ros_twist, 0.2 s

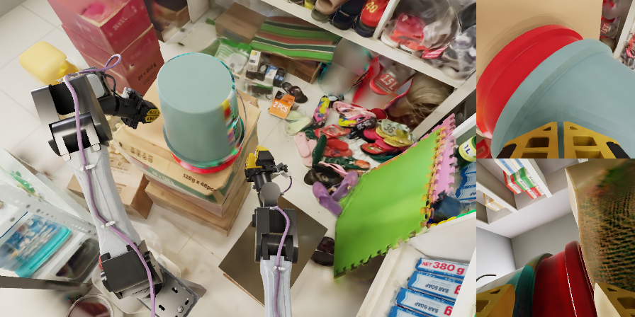R 482 203 -198, 67 74 6, -26 31 -92, 51. L 358 506 -77, 62 -37 -69, 74 -1 67, 0. Camera 89 -9 702, 34 25 -91, 59 -81 0

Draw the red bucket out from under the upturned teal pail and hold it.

right_twist: {linear: {x: -0.002, y: -0.001, z: -0.004}, angular: {x: 0.02, y: 0.01, z: -0.01}}
right_gripper: {position: 0.050}
left_twist: {linear: {x: 0.000, y: 0.000, z: 0.000}, angular: {x: 0.00, y: 0.00, z: 0.00}}
left_gripper: {position: 0.000}
